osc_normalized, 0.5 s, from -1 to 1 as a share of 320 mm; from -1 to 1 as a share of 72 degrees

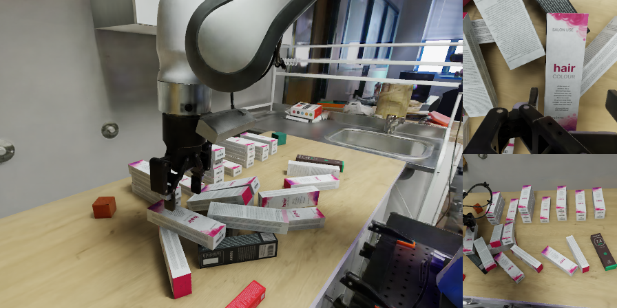R 475 317 115, 3 5 -100, -22 98 4, 75. Camera 135 569 365, 62 -70 -35, -75 -66 2

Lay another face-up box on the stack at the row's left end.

[0.025, 0.008, -0.121, 0.008, 0.004, 0.000, -0.70]
